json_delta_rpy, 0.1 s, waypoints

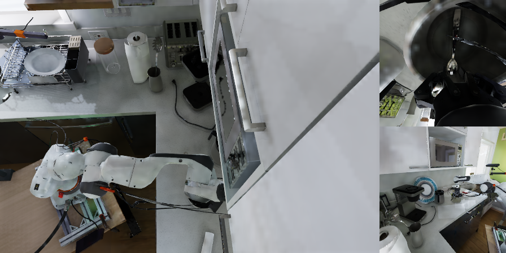R 557 -380 61, -9 40 -91, -95 -31 -5, 46. Camera 358 -620 1315, 25 39 -89, 85 -52 1

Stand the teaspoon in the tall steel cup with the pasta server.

{"arm": {"position": {"x": -0.9, "y": 1.9, "z": -9.4}, "rotation": {"roll": 0.1, "pitch": 0.0, "yaw": 0.0}, "grip": 0.53}}
